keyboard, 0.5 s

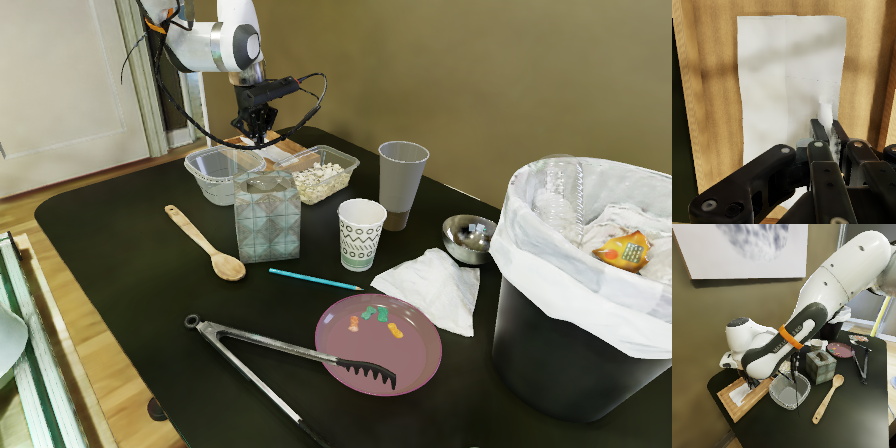R -179 457 1025, 10 99 7, -72 12 -68, 9. Camera 504, 3 57 82, 100 -5 0

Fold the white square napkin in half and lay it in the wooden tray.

> a2 f7 s2 x9
